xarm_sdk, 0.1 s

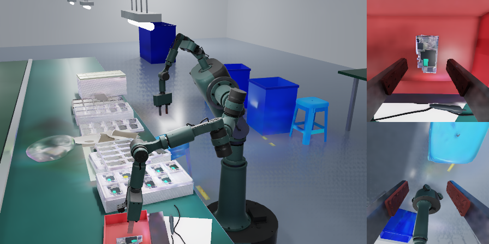R 414 -614 43, -2 8 -100, -80 -60 -4, 55. L 669 740 79, 18 0 -98, 2 -100 0, 55. Base. Head 11 62. Camera 640 1837 871, -14 -93 -34, -99 15 0
right.set_servo_cartesian([413.7, -614.0, 43.4, -177.9, 4.4, -52.9])
right.set_gripper_position(542)
left.set_servo_cartesian([669.2, 740.1, 78.5, 179.8, -10.5, 1.3])
left.set_gripper_position(541)
base.move(0.0, 0.0, 0.0)
head.move(11.0, 62.0)

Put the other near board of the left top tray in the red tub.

right.set_servo_cartesian([413.6, -614.1, 43.3, -177.9, 4.4, -52.8])
right.set_gripper_position(529)
left.set_servo_cartesian([669.2, 739.9, 90.3, 179.8, -10.5, 1.3])
left.set_gripper_position(538)
base.move(-0.1, 0.0, 0.0)
head.move(10.9, 61.9)
